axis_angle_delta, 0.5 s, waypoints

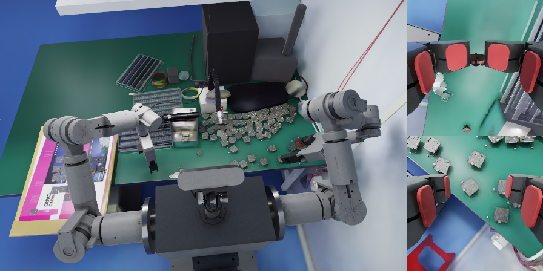R 368 -462 110, 33 27 -90, 63 -78 -1, 106. L 410 281 64, -2 9 -100, 97 24 0, 2. Camera -160 24 1284, 50 -3 -87, -10 -99 -2

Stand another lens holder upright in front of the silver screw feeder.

right position: 0.0 0.0 0.0; gripper: 10.6
left position: -0.3 0.0 -0.1; rotation: -0.02 0.12 -0.99 22.2; gripper: 0.0
